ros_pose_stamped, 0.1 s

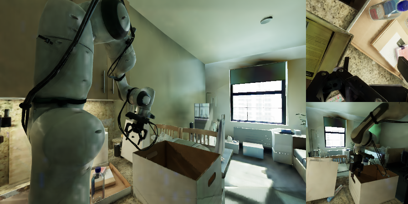R 430 219 305, -23 24 -94, -36 88 31, 78. Camera -105 -336 541, 80 59 1, 59 -80 -1
pose: {position: {x: 0.4303, y: 0.2190, z: 0.3049}, orientation: {x: 0.199, y: -0.966, z: -0.141, w: 0.091}}
gripper: {position: 0.0776}

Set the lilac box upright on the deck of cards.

pose: {position: {x: 0.4419, y: 0.1786, z: 0.3074}, orientation: {x: 0.160, y: -0.970, z: -0.121, w: 0.139}}
gripper: {position: 0.0781}
